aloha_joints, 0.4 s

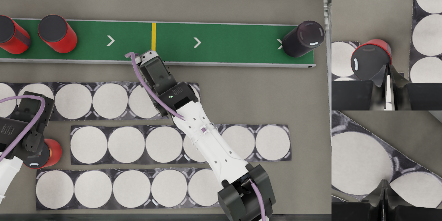R joints 33 136 112 -45 1 2, 430 -27 18, 29 18 -94, 51 -86 -1, 0. L joints -12 98 81 -81 -34 -105, 295 313 134, -1 57 -82, 100 2 0, 5. Camera 303 -12 878, 10 -3 -99, 1 -100 3
[-0.208, 1.712, 1.419, -1.418, -0.592, -1.841, 0.05, 0.578, 2.373, 1.959, -0.792, 0.024, 0.029, 0.00]

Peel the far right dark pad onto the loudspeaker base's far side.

[-0.210, 1.707, 1.413, -1.425, -0.596, -1.845, 0.00, 0.576, 2.392, 1.941, -0.779, 0.025, 0.017, 0.00]
